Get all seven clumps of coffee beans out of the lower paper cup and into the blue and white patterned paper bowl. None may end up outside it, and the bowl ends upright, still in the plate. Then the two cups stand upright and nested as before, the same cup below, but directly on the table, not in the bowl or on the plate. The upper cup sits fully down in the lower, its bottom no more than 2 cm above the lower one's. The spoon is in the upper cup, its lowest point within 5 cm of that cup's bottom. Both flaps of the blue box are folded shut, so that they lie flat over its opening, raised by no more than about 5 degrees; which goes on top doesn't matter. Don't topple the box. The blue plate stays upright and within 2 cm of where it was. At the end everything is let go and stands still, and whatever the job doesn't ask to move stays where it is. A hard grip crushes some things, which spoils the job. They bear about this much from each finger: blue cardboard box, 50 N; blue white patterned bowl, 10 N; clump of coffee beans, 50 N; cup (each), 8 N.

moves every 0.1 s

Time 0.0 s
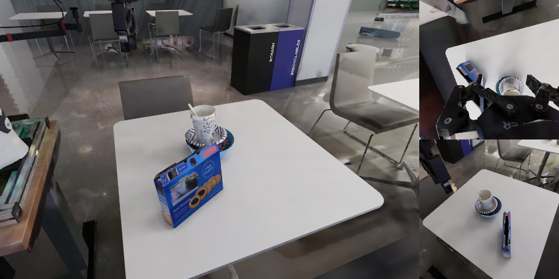C535 R451544409501598482489518598088e335453394

R511510504501502499460
R521520508502503499460
R531528512503505499460
R536533514504506499460
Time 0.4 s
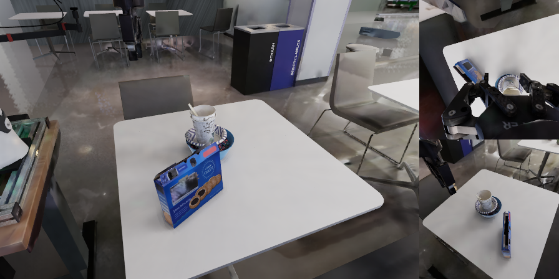C535 R454548410502598483490518598066e338453394

R540534516504507499467
R542532516504508499477
R543531515505508498486
R544530515505508498495
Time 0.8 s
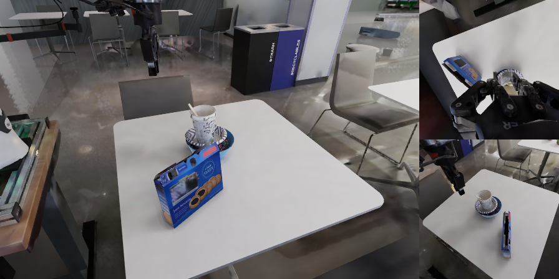C535 R465559415503599486497514599034e352454397

R543530514505507498500
R543530514504507499500
R544531515504507499500
R544531515504508499500
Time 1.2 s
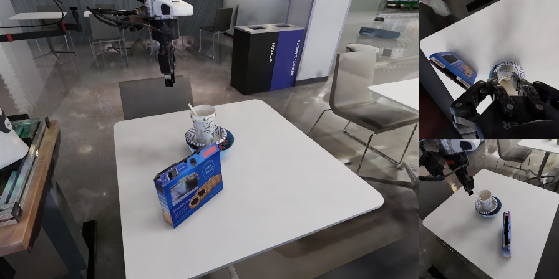C535 R475569419504599490503510599033e365457399

R544531515505508498500
R544531515505508498500
R542529514504507498500
R533522510503506499500
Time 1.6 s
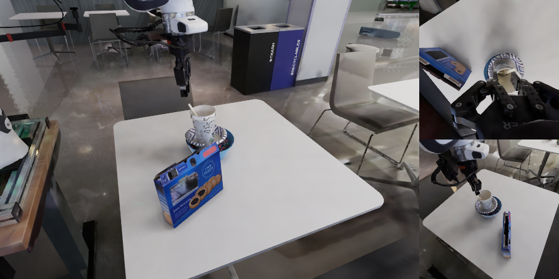C535 R484577422505600493508507599033e375461401

R530518509503505499500
R527515509503505499500
R525513508503504498500
R522511507503504499500
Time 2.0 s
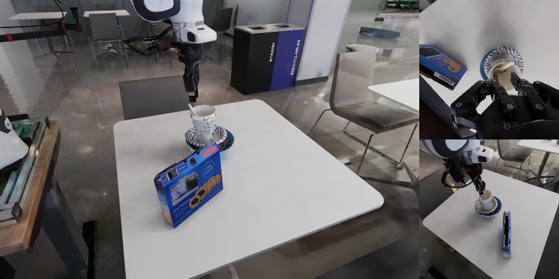C535 R491583425505600495512505599033e383465403

R519510506502504499500
R517508505502503499500
R516507504502503499500
R514506504502503499500
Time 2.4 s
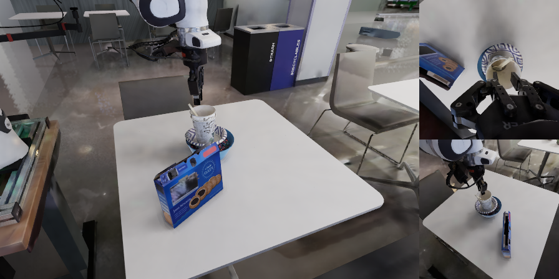C535 R494585426506600496513504599033e386467404

R514506504502503499500
R513506504502503499500
R511504503501503499500
R509502502
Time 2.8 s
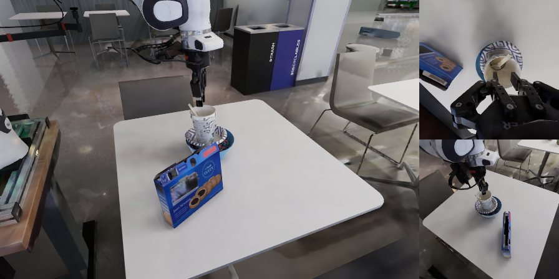C535 R496587427506600496515503599033e388468404

R508500502
R507499501
R506499501
R505500501
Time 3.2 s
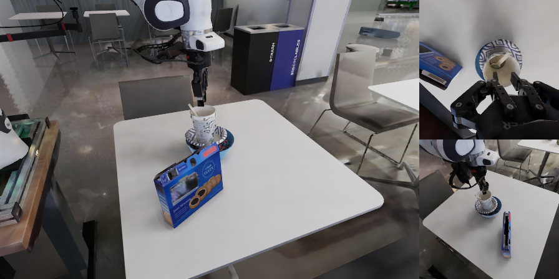C535 R497587427507600497516502599033e388469404

R503501501
hold
hold
hold
